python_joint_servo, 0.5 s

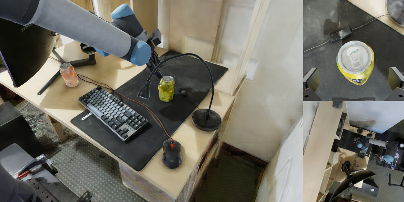R joints -188 -62 100 -150 -112 43, 684 -52 158, 28 -41 -87, -82 -57 0, 85. Camera 67 -464 627, 60 46 -65, 59 -81 -2
arm.servo_j([-3.278, -1.079, 1.748, -2.611, -1.952, 0.754])
arm.gripper.move(0.085)

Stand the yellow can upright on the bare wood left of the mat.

arm.servo_j([-3.315, -0.973, 1.736, -2.718, -1.938, 0.718])
